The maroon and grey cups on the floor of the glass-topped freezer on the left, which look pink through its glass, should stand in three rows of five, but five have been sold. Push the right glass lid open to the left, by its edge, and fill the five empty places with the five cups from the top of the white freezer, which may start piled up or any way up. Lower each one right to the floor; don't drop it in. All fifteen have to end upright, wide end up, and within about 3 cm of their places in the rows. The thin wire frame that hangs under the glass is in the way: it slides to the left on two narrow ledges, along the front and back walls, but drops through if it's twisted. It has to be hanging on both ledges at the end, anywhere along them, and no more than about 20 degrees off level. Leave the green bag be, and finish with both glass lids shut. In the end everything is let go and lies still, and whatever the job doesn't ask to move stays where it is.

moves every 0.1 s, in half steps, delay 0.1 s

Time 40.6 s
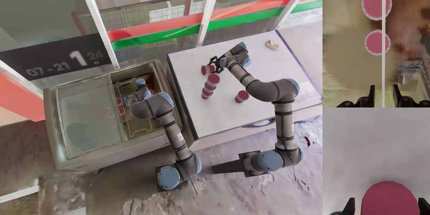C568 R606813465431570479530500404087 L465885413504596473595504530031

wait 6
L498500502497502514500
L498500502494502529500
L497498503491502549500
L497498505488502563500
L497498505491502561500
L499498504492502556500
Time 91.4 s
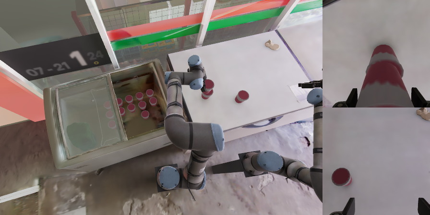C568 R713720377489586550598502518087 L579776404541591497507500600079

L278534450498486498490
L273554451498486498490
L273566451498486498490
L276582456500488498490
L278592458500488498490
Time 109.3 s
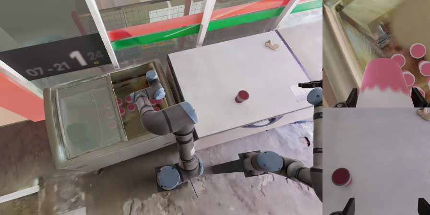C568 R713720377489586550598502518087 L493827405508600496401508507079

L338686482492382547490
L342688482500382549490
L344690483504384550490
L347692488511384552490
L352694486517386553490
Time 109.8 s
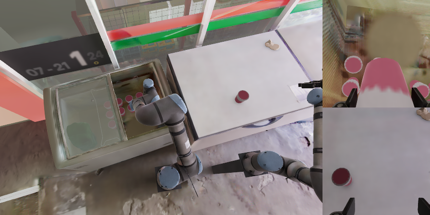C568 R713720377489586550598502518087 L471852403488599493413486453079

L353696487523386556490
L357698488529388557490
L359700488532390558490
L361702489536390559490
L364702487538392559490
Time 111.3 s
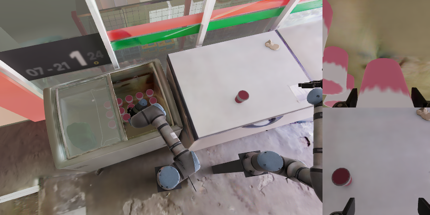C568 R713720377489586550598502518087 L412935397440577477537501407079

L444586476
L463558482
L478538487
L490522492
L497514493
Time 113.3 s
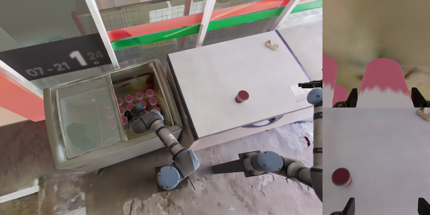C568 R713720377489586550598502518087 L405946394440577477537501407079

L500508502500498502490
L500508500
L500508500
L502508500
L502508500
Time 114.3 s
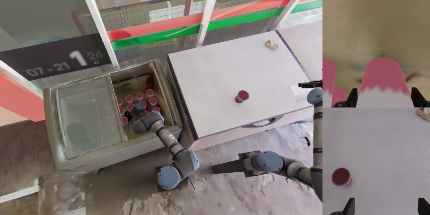C568 R713720377489586550598502518087 L404948394440576476538501408079

L500500500
hold
L500498498
L500496498
L498494498
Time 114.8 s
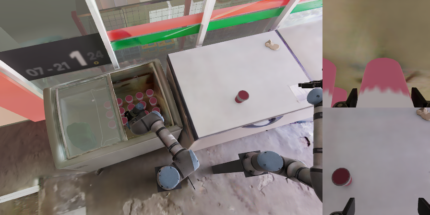C568 R713720377489586550598502518087 L404948394439576476538502408079

L498496500
L498496500
L498496502500500500514
L498496502500500500509
L497496503500500500509
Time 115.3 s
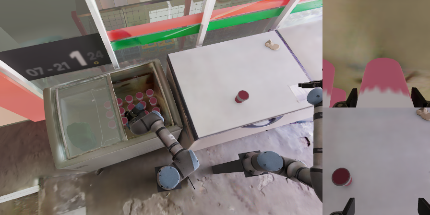C568 R713720377489586550598502518087 L404948394440576476538501407079

L500496502500500500509
L500498502500500500509
hold
hold
hold
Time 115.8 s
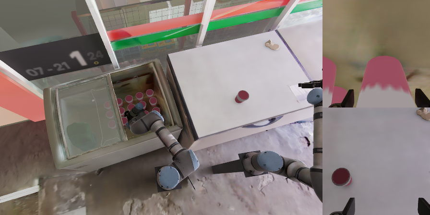C568 R713720377489586550598502518087 L404948394440576476538501407087

L519486506
L536472514
L557446520
L572426528
L582390528
L588360527
L597328517498504500500
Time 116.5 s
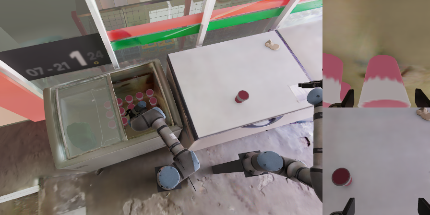C568 R713720377489586550598502518087 L413937398440576476538501408087

L604306510498506498500
L611294495497512493500
L618286483496518491500
L622286473494522489500
L624286465493524486500
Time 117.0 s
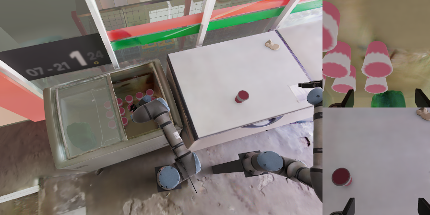C568 R713720377489586550598502518087 L429907398441578478533499406087

L625286461493526486500
L625286461493526486500
L625286459493528484500
L625286459493528484500
L631290461491532484500
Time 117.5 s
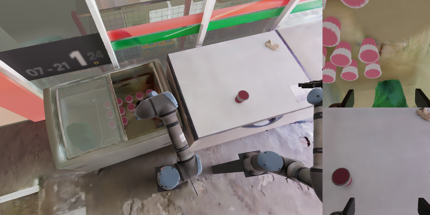C568 R713720377489586550598502518087 L447875393444581483520493402087

L635294462491534484500
L646302466491540484500
L654308468491544484500
L667320475491552484500
L678328479493558484500
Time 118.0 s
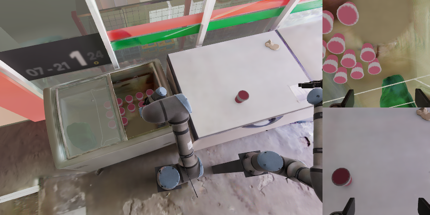C568 R713720377489586550598502518087 L468844388449585490499488401087

L692342484493566484500
L701352488494572482500
L710368494494578482500
L719378500496584483500
L726394506496590483500
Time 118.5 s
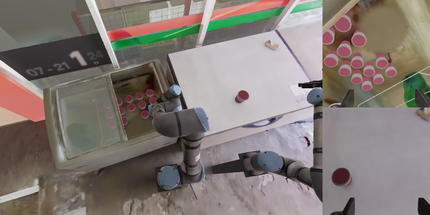C568 R713720377489586550598502518087 L498822387455589505463486408087

L733406511498594483500
L738420514498598483500
L742430515498600483500
L745436514498598483500
L747438514499596485500
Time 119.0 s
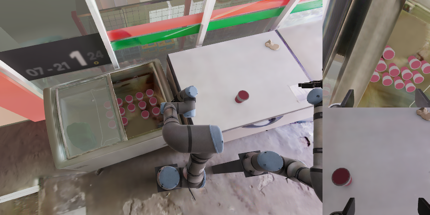C568 R713720377489586550598502518087 L529810389469593520426490433087

L747440512501592486500
L748440508501588488500
L749442504503582488500
L749442501502578490500
L748442496504572491500
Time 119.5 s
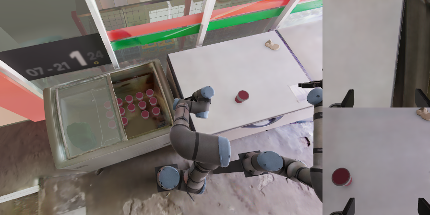C568 R713720377489586550598502518087 L569800391490594532402497478087

L749446492504566493500
L748448488505560495500
L749448484505554495500
L748448480507548497500
L747448475507544497500
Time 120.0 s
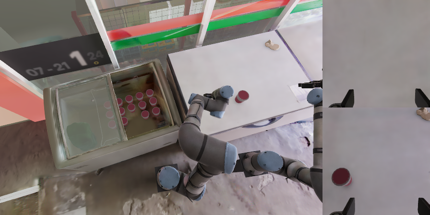C568 R713720377489586550598502518087 L606791390504594535401500511087

L746450471509538498500
L742452470508534500500
L719456471508528500500
L696462473506524499500
L654470478506518499500
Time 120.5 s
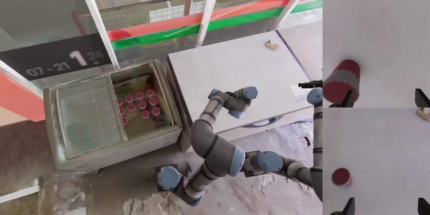C568 R713720377489586550598502518087 L641784386511592538404500528087

L618478483504514499500
L576488488502510500500
L547494492502506500500
L526500495
L513502497
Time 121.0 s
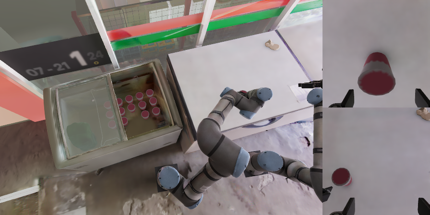C568 R713720377489586550598502518087 L655781384513591539406499534087

L506502499
L504504499
hold
hold
hold
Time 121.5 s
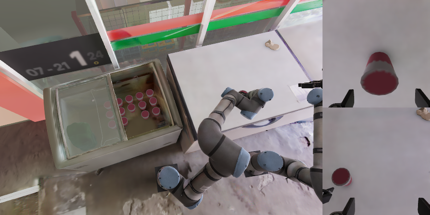C568 R713720377489586550598502518087 L656781384513591539406499535087

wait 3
L501520504
L505540507
L508572512
L511596517
L511602523
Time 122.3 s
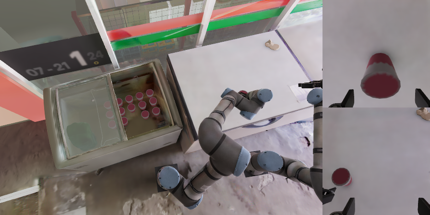C568 R713720377489586550598502518087 L657786385514591539406499535087

L513598527
L511588533
L512580537
L512566537
L511556535
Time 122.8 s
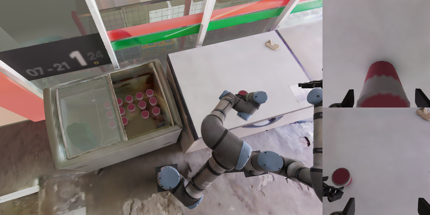C568 R713720377489586550598502518087 L659800389513591539406499535087

L507540526
L504526517
L502514511500500502493
L501506506500500502493
L499500504500500500488
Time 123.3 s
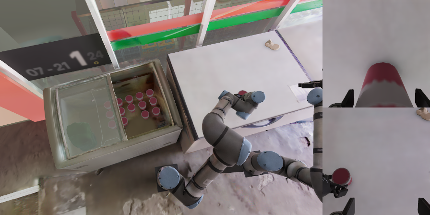C568 R713720377489586550598502518087 L660805392513591539406499535087

L498500502500500500488
L498498500500500500460
L498498500500500500460
L498498500500500500460
L498498500500500500460
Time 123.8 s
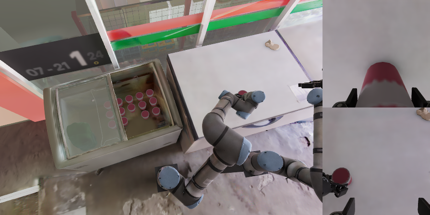C568 R713720377489586550598502518087 L660805393513591539406499535079

L498498500500500500460
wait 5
L496474499
L494448499
L456428497498490500490
L417414496496482499490
L362422495494468499490
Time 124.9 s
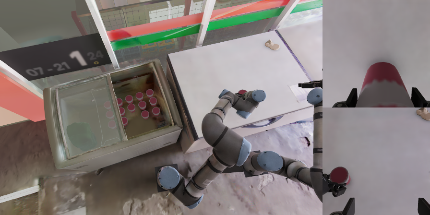C568 R713720377489586550598502518087 L658799393512591538406499533079

L318436491492458498490
L288448489492452498490
L269456489492448498490
L261460487490446498490
L257464487490446498490
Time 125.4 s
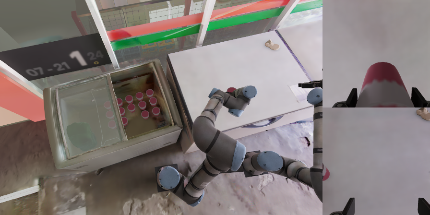C568 R713720377489586550598502518087 L628791392504593536401500511079

L255468486490444498490
L255474486490444498490
L253484488492444500490
L253492488492442500490
L255508490494442501490
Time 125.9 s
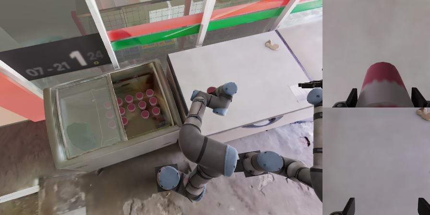C568 R713720377489586550598502518087 L595787390496595532401501484079

L255520490494442501490
L256536493496440501490
L260548493498440502490
L264562496498440502490
L267576497499440504490
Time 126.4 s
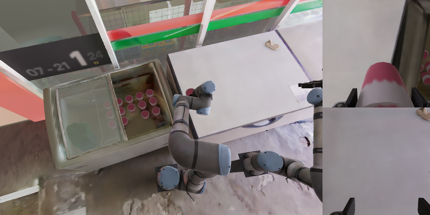C568 R713720377489586550598502518087 L554791389485596526412499453079

L271590498499440504490
L277604501501442504490
L283618500501442506490
L289628504503442507490
L294638505503444507490
